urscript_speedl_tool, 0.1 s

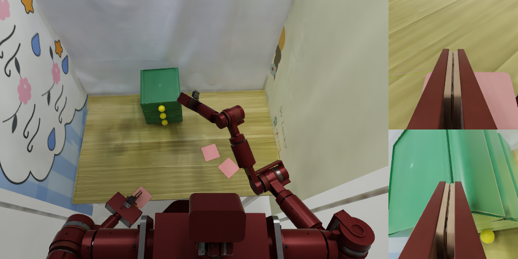R -32 1061 608, -50 56 66, 72 69 -4, 0. L -235 1267 222, 51 46 73, 79 9 -61, 0. Camera 1313, 1 92 40, 100 -1 0

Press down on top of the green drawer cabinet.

speedl(in_tool([0.008, -0.007, -0.002, 0.00, 0.00, 0.00]), a=5) # right
rq_move(255) # right
speedl(in_tool([0.000, 0.000, 0.000, 0.00, 0.00, 0.00]), a=5) # left
rq_move(255) # left
